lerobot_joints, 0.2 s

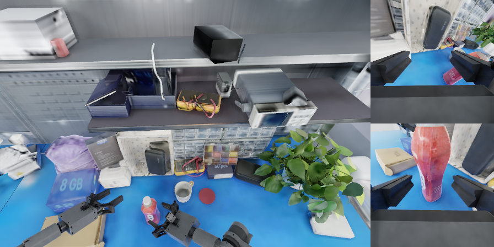R joints 102 -103 -123 -63 16 12 -16, 386 131 116, 49 73 -47, 83 -56 0, 74. L joints 114 100 -95 -89 91 -26 -98, 446 310 174, 72 -55 -43, -46 -84 29, 74. Torso joints 117. Base. Camera 104 4 932, 72 0 -70, -1 -100 -1
{"right_j1.pos": 102.1, "right_j2.pos": -102.9, "right_j3.pos": -123.5, "right_j4.pos": -62.7, "right_j5.pos": 16.2, "right_j6.pos": 11.6, "right_j7.pos": -15.8, "right_grip.pos": 100, "left_j1.pos": 114.3, "left_j2.pos": 99.7, "left_j3.pos": -95.5, "left_j4.pos": -89.2, "left_j5.pos": 90.7, "left_j6.pos": -26.4, "left_j7.pos": -98.3, "left_grip.pos": 100, "t1.pos": 117.0, "forward.pos": 0.0, "left.pos": 0.0, "turn_left.pos": 0.0}

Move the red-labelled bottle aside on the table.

{"right_j1.pos": 103.1, "right_j2.pos": -103.5, "right_j3.pos": -123.5, "right_j4.pos": -61.0, "right_j5.pos": 16.2, "right_j6.pos": 11.0, "right_j7.pos": -15.6, "right_grip.pos": 100, "left_j1.pos": 114.3, "left_j2.pos": 99.7, "left_j3.pos": -95.5, "left_j4.pos": -89.2, "left_j5.pos": 90.7, "left_j6.pos": -26.4, "left_j7.pos": -98.3, "left_grip.pos": 100, "t1.pos": 117.0, "forward.pos": -0.2, "left.pos": 0.1, "turn_left.pos": 0.0}
